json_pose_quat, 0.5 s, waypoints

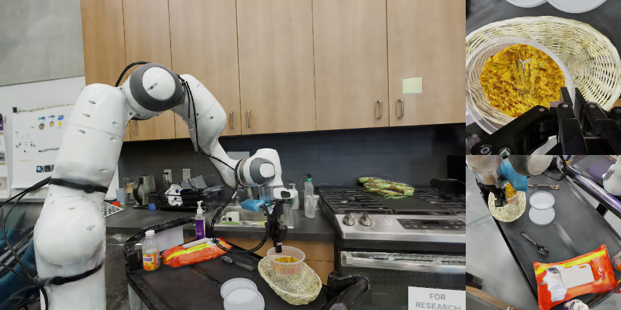R 521 -215 115, -11 -14 -98, 60 78 -17, 8. Camera -175 -549 467, 81 59 -3, 59 -81 -4
{"arm": {"position": [0.521, -0.215, 0.115], "rotation": [0.029, -0.323, -0.942, 0.083], "gripper": 0.008}}

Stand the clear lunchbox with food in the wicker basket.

{"arm": {"position": [0.517, -0.213, 0.077], "rotation": [0.026, -0.317, -0.945, 0.081], "gripper": 0.000}}
